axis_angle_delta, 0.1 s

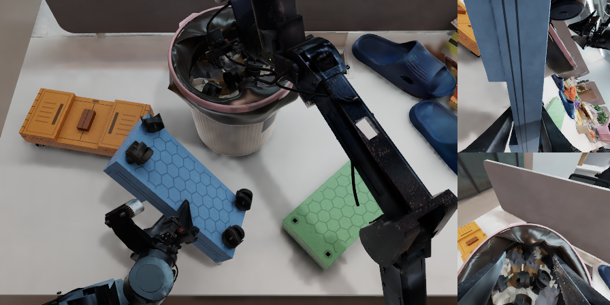R 536 5 314, 75 44 -50, 51 -86 0, 69. L 231 99 186, 92 -23 -32, 7 -71 70, 30. Camera 3 -4 855, 45 2 -89, 2 -100 -2

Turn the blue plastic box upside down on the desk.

right position: 0.0 0.0 0.0; rotation: -0.62 0.25 0.74 0.1; gripper: 7.0
left position: 0.7 -2.3 -2.8; rotation: -0.91 0.25 0.32 24.7; gripper: 0.0
